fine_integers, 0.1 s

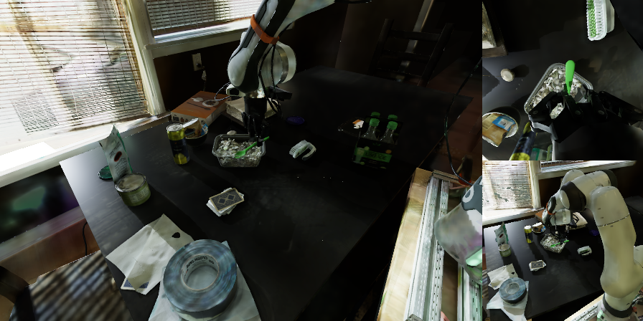R 593 -90 87, -3 1 -100, -94 34 3, 40. Camera 205 496 530, 49 -63 -60, -80 -60 -3
59341,-8952,8655,17917,-25608,-414,3984

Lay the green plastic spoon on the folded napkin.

60218,-9405,7049,17974,-25690,-37,4014
